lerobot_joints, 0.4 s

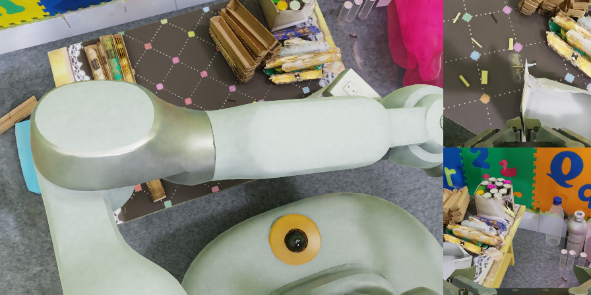R joints -120 73 69 136 22 -32 -32, 309 -327 211, 79 20 -57, 25 -97 0, 101. L joints -9 -88 76 -99 -147 -43 -84, 362 -98 94, 32 8 -94, 46 -88 9, 5. Camera 208 136 844, 23 -8 -97, -35 -94 0
{"right_j1.pos": -119.5, "right_j2.pos": 73.2, "right_j3.pos": 69.4, "right_j4.pos": 136.1, "right_j5.pos": 21.7, "right_j6.pos": -32.3, "right_j7.pos": -32.3, "right_grip.pos": 99, "left_j1.pos": -9.3, "left_j2.pos": -87.8, "left_j3.pos": 76.3, "left_j4.pos": -99.2, "left_j5.pos": -147.1, "left_j6.pos": -42.8, "left_j7.pos": -83.7, "left_grip.pos": 5}

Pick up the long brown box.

{"right_j1.pos": -115.5, "right_j2.pos": 67.2, "right_j3.pos": 59.1, "right_j4.pos": 138.7, "right_j5.pos": 20.1, "right_j6.pos": -40.5, "right_j7.pos": -25.3, "right_grip.pos": 92, "left_j1.pos": -11.6, "left_j2.pos": -76.3, "left_j3.pos": 77.8, "left_j4.pos": -109.9, "left_j5.pos": -146.5, "left_j6.pos": -37.9, "left_j7.pos": -80.8, "left_grip.pos": 2}
